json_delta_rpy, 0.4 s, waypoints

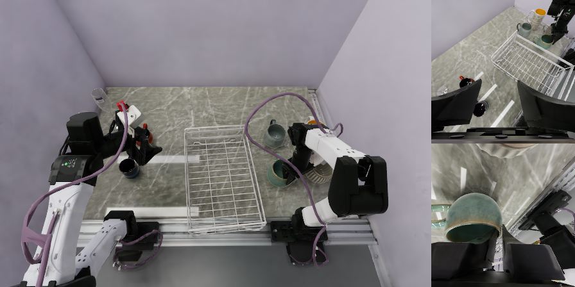R 177 -289 75, -22 -13 -97, -86 -44 25, 9. L 233 200 293, 62 -68 -39, -74 -67 1, 87. Camera -119 10 854, 51 -2 -86, -1 -100 1

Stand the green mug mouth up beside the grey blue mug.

{"right": {"position": {"x": 8.7, "y": 2.3, "z": -4.6}, "rotation": {"roll": 0.6, "pitch": -2.4, "yaw": -0.1}, "grip": 0.55}, "left": {"position": {"x": 0.0, "y": -0.1, "z": 0.0}, "grip": 1.00}}
